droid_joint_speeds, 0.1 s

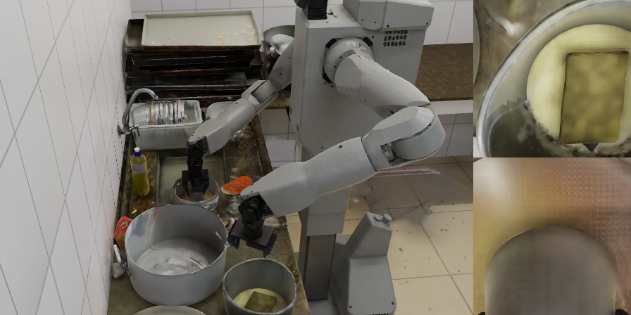R joints -26 -25 54 85 48 -43 79, 503 -60 -17, 1 0 -100, 100 3 1, 58. L joints 25 103 -55 -108 2 -22 55, 361 533 228, -1 -21 -98, -88 46 -9, 81. Camera 522 1645 1315, -9 -82 -56, -99 11 0

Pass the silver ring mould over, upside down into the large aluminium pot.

[-0.08, -0.10, 0.02, 0.23, 0.01, -0.12, 0.16, 0.80, -0.02, -0.19, 0.10, -0.02, 0.62, -0.12, 0.07, 0.09]
